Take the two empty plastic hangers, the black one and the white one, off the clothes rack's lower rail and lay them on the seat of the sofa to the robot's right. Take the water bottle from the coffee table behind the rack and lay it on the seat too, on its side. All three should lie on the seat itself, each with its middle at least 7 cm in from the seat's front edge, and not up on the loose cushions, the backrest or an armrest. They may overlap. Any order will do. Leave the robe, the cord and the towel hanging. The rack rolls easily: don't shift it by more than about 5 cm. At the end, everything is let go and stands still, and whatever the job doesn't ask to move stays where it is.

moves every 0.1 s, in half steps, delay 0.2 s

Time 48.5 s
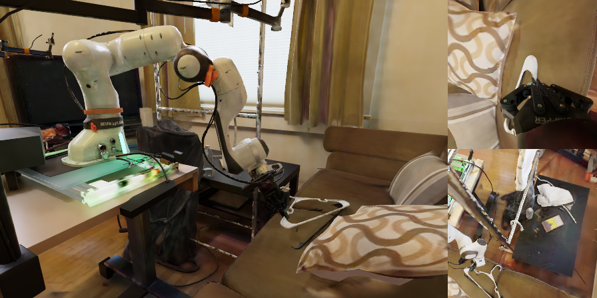C516 R563631464545572447436568537007e476487474

R499546488492502488494
R499544488492502488494
R496542487492502488494
R494544487492500488494
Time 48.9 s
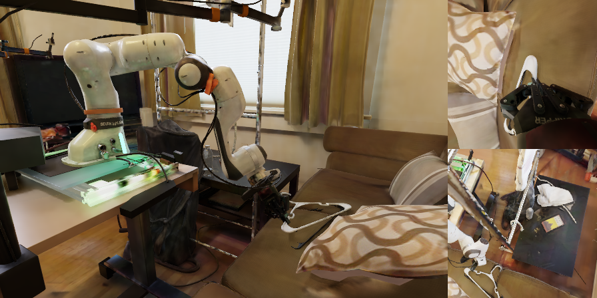C516 R564635463548567443440572535007e475493476

R492546488493500490494
R492542488495500491494
R493536490496502493494
R491530490498502494494
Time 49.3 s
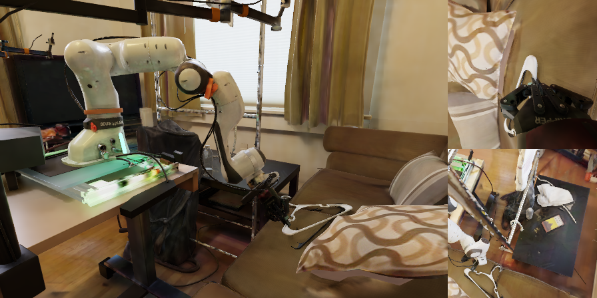C516 R564638462550564441442575532007e474497478

R492526492
R490526493
R488526493
R488524493
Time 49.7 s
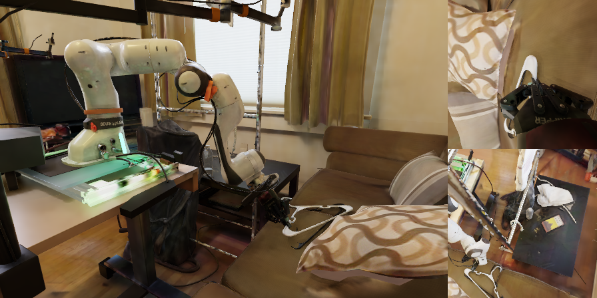C516 R565639462551562441443576531007e474499478

R490518494
R496510499
hold
hold
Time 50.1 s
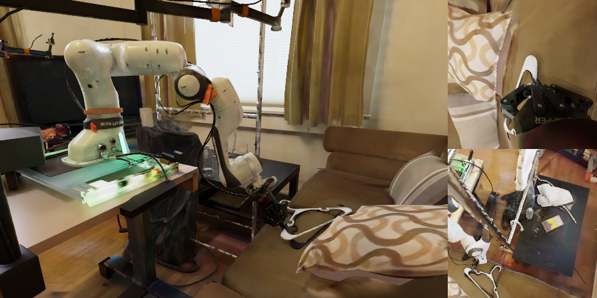C516 R563642461552561440445577531007e473502478

hold
hold
R499498496
R499498496
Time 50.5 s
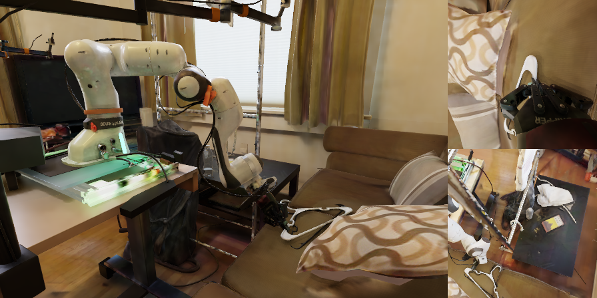C516 R564642461552561440446578532007e473503478

hold
hold
hold
hold
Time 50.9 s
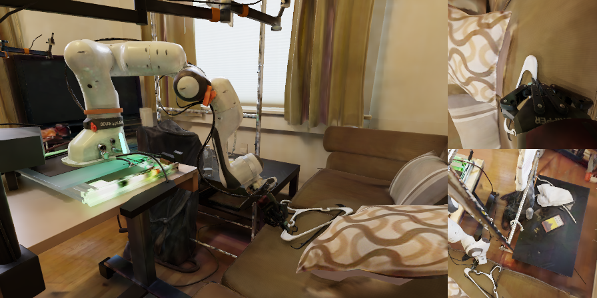C516 R564642461552561440446578532007e473503478

hold
hold
hold
R495490505500500500540
R491482511500500500540
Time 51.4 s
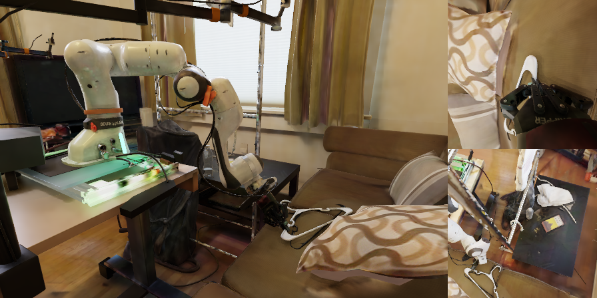C516 R564642461552561440445577532007e473502478

R479464522500500500540
R469446532500498500533
R452424549501496498524
R437408564505492495516
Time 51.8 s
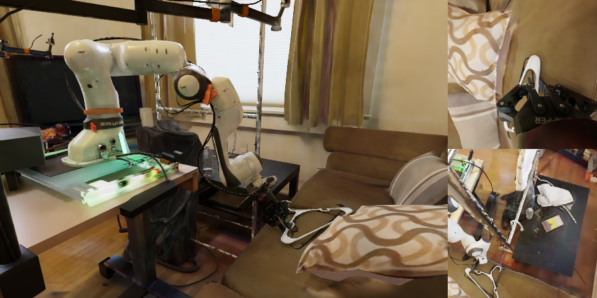C516 R563641463552562441444577532030e474500478

R419398579508488492507
R402390588512486490500
R392388589514484490500
R390386587514482490500
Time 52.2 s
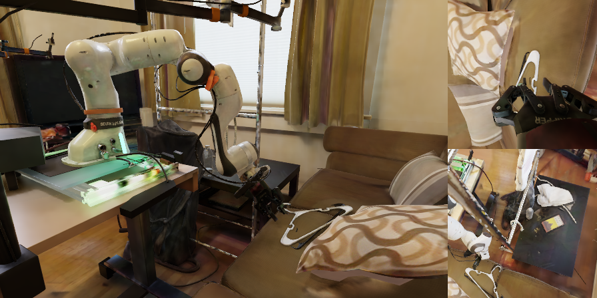C516 R559633471555563445444577531050e475489481

R389386585514484492500
R391388585516484491500
R401402578516488491500
R413414568517490493500
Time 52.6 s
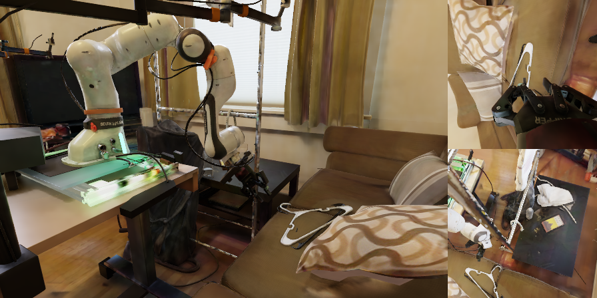C516 R545619489563565457443576531050e473468486

R423426559515492494500
R446446536511496495500
R450452537513496494500
R450456545515498494500
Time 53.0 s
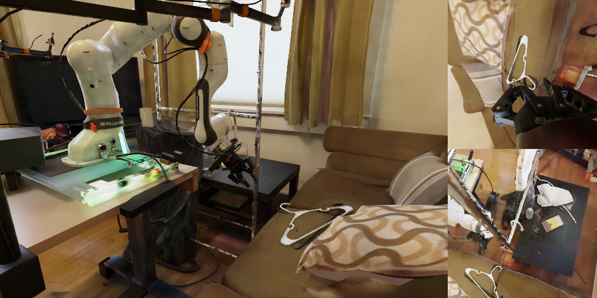C516 R533609502566567467441574532050e470455488

R445454557517496495500
R457462546515498496500
R455462548515498496500
R454462550518500497500
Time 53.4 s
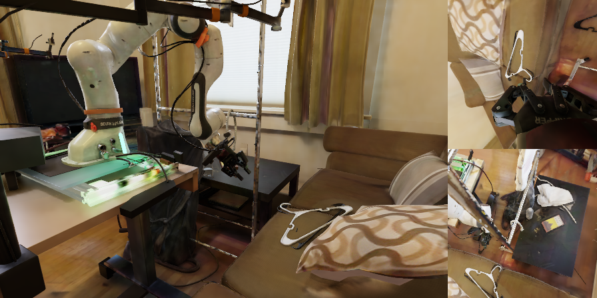C516 R526604510567569474440572535050e467449489

R448462560520500498500
R457468547516500499500
R458470549519500501500
R455474554521502502500
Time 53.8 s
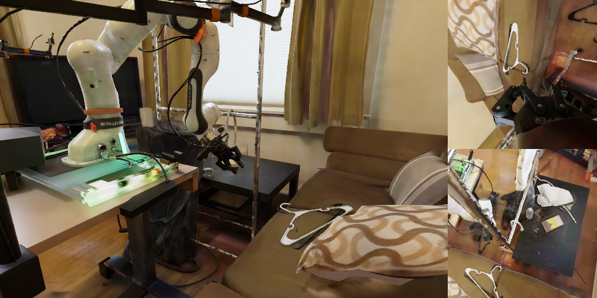C516 R520600520568571480439569539050e465445490

R450476564526502503500
R458480549522502504500
R456482552522502504500
R455484554524502506500
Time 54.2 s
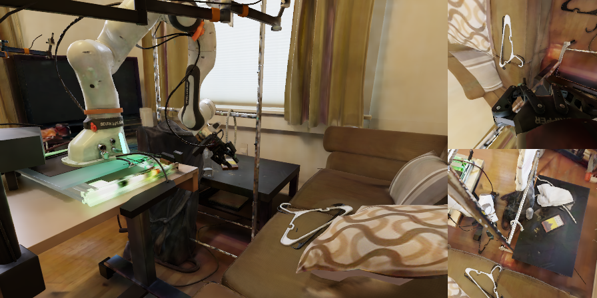C516 R514597530568572488438565544050e463443491

R450484566529502508500
R460486549523502508500
R458486551523504508500
R458484556525504507500
